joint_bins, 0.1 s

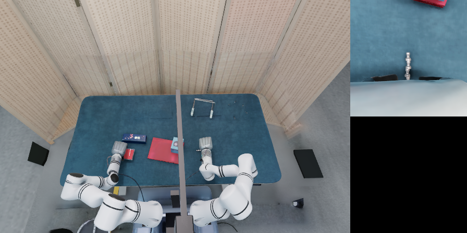R joints 44 -101 24 -97 -16 80 -84, 412 -205 32, 0 18 -98, 100 3 0, 34, tips -16 94 115, -35 127 136, -34 87 88, -48 86 75, -63 84 62. L joints -29 -82 -12 -90 44 57 35, 398 322 22, -3 -17 -98, 99 -16 -1, 77, tips 12 85 129, 29 150 138, 35 91 91, 42 91 65, 60 93 55. Camera -105 12 1300, 52 -3 -85, -3 -100 1

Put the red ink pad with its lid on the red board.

128 128 128 128 128 128 128 79 128 128 128 128 128 128 128 128 128 128 128 128 128 128 128 127 134 127 120 124 129 131 77 128 128 128 128 128 128 128 128 128 128 128 128 128 128 128
